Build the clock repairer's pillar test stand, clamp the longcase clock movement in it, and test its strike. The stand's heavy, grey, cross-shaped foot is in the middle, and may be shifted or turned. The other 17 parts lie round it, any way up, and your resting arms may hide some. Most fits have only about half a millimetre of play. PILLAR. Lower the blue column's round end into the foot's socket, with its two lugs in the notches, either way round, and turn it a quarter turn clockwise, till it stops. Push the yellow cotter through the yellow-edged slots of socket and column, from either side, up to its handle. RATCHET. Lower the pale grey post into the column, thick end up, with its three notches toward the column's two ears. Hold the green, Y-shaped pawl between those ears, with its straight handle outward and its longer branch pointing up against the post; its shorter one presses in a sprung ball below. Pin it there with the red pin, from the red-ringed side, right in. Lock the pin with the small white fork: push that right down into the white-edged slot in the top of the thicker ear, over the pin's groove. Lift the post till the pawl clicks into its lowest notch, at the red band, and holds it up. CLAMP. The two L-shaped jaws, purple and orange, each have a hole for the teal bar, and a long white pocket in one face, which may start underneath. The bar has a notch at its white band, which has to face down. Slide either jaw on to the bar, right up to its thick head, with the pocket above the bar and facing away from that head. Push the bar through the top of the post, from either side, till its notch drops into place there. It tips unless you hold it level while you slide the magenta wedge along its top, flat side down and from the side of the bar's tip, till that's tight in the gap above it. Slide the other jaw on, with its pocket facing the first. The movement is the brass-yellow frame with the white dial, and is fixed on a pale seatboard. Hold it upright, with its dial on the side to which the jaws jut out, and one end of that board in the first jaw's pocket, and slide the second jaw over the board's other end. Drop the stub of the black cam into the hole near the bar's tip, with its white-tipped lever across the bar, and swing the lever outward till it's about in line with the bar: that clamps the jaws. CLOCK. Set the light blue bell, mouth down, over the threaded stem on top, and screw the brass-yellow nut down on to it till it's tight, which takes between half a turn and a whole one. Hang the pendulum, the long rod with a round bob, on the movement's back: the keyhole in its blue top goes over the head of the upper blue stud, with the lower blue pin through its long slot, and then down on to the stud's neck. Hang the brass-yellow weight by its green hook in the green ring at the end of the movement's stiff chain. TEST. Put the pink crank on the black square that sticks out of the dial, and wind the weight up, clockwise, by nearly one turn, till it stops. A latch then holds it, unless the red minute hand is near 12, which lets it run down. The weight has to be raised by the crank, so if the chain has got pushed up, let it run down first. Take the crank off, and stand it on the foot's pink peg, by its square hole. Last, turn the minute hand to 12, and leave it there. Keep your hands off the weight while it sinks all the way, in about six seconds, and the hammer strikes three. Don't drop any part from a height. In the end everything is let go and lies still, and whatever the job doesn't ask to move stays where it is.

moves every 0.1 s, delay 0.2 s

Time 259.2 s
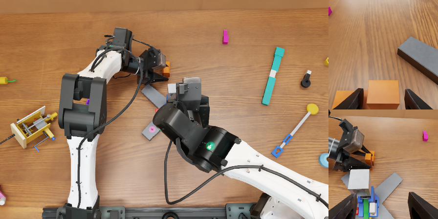C570 R515672325498557582600498504055 L503716362587550502501503400043

R536481514496506506500
R537486515496505504500
R537491515495504503500
R536495515495503503500
R536498515495502502500
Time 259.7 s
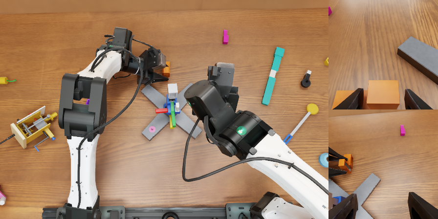C570 R533668329505564577600502492055 L503716362587550502501503400043

R523497510497500502500
R522501510497499501500 L494497500
R527506512496500501500 L489494500
R536510515496502501500 L486491500500500500500
R535516515495501500500 L480486504
